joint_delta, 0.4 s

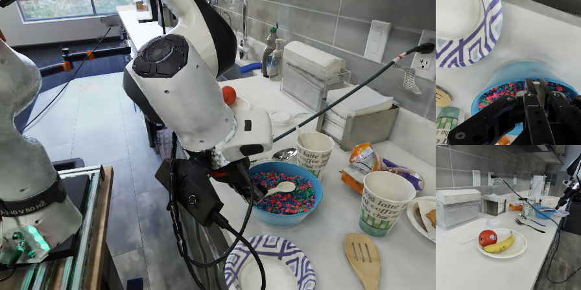R joints -12 -6 -8 -154 56 160 -96, 436 -140 89, 39 18 -90, -41 91 0, 9. Camera 299 -531 485, 16 82 -55, 97 -22 -4

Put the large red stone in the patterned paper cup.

R492482503497445489552515
